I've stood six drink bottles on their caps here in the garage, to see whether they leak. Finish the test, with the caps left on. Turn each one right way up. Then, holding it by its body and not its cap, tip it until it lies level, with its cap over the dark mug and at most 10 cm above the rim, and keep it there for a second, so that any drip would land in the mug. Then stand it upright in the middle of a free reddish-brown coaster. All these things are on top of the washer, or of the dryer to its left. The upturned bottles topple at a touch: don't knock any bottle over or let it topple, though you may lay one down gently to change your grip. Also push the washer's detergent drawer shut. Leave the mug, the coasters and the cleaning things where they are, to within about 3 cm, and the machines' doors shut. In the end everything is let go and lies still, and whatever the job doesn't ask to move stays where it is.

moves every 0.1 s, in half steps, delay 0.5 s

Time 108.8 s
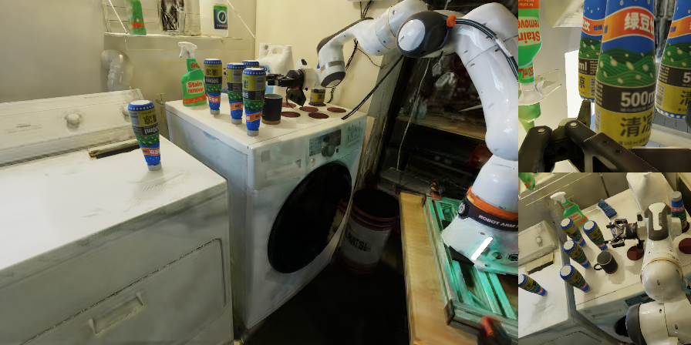C530 R502544514406502467533501406088e617499438

R480492519495508503500
R486490520493508503500
R491490519493508503500
R491490517493508503460
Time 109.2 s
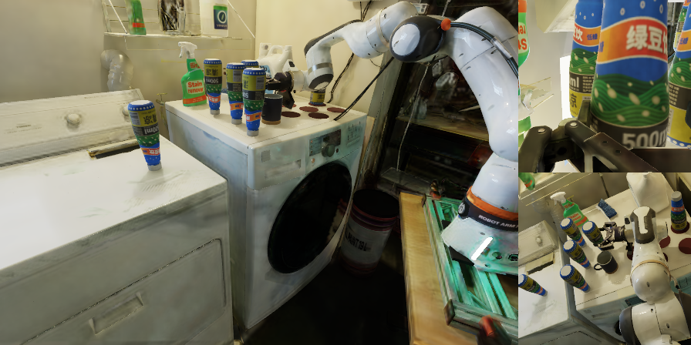C530 R490546509406503466534502406088e612502437

R493492517493508503460
R494494513493506503460
R499496508495504503460
R501480508496502501460
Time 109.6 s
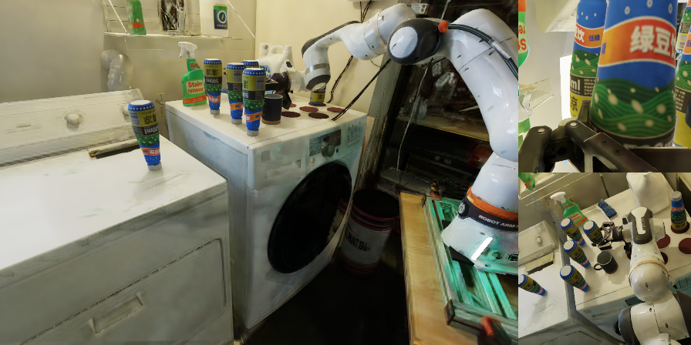C530 R488546509406503466534503406088e611503437

R501464506496502501460
R501430508486504500460
R501402508476504496490
R504388513447506487490
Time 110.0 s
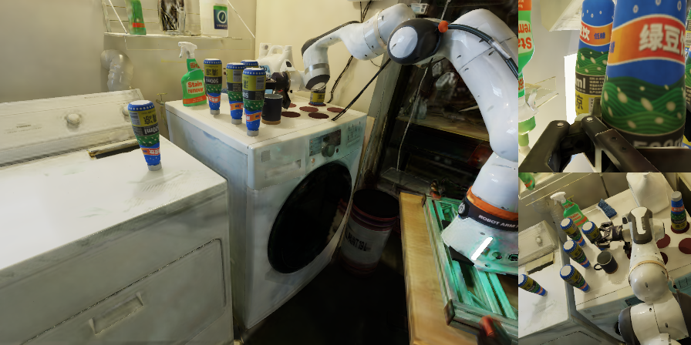C530 R487545510405502468532502405068e611504437

R505386515423508478490
R509406518403508473490
R513428517393508471490
R516454515389506471490
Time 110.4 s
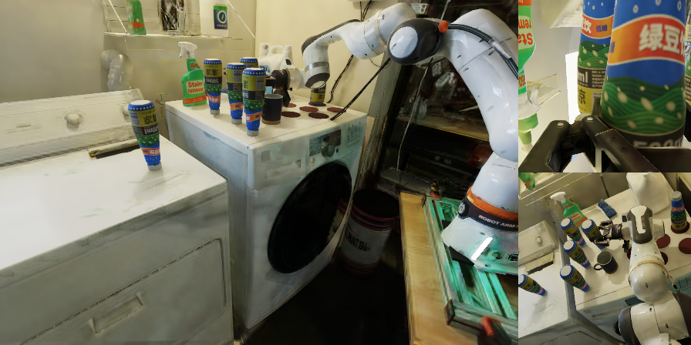C530 R487541511405501469531499405068e611503437

R520468516385504470490
R522480514383504470490
R522486512383504470490
R523490510383504470490
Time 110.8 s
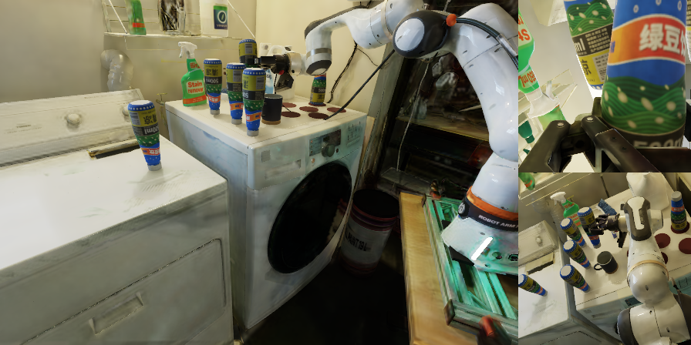C530 R487527514404499471527462412068e613499435

R523494506383504470490
R526500502383504470490
R529504499381504469490
R531508497381504469490
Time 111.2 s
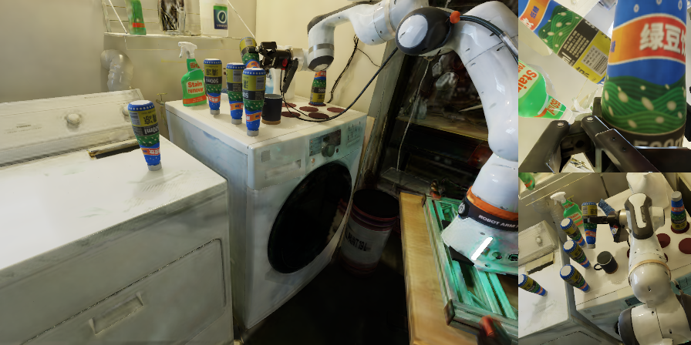C530 R488523518403498474516417447068e614498435

R533510496381504471490
R534512494379504471490
R534514492379504471490
R534514490379506473490
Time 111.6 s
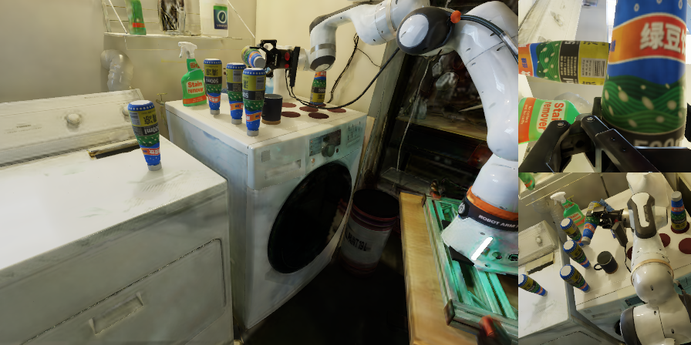C530 R490524521403497477502400502068e615498435

R532514489379506473490
R533512487387506474490
R531512487394506478490
R527508484418506482490
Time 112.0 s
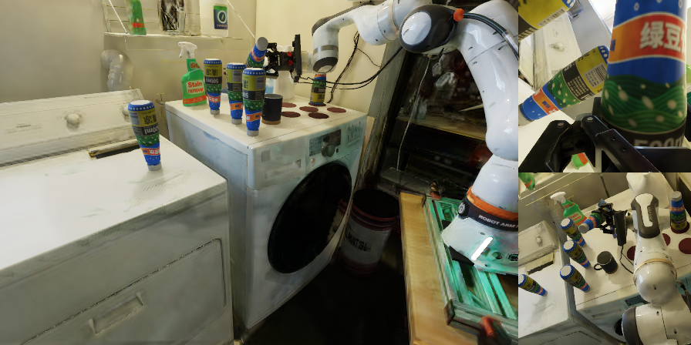C530 R493527523402497480490419558068e617497435

R523504484437506487490
R517500483461504491490
R513496482475504494490
R513494482485502495490
